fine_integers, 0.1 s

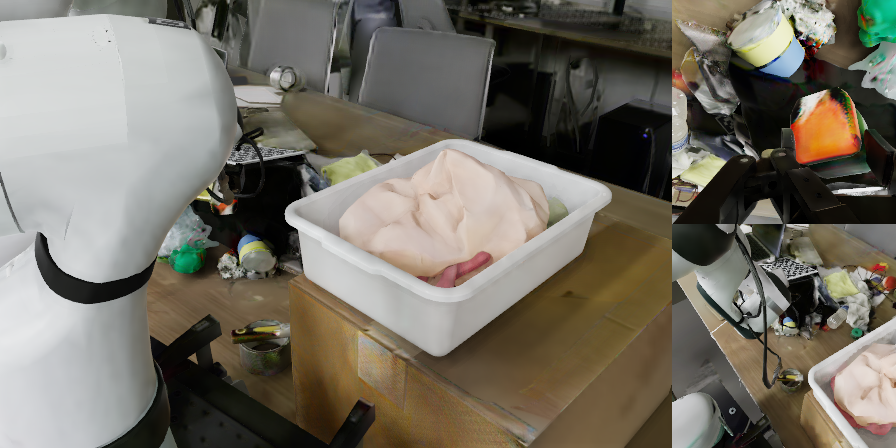R 540 506 186, 50 23 -83, -42 91 0, 51. Camera -128 -343 721, 66 56 -50, 65 -76 0
54025,50636,18628,-5482,25074,1644,5092

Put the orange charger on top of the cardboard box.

52119,43454,26827,-5684,26027,1403,1137
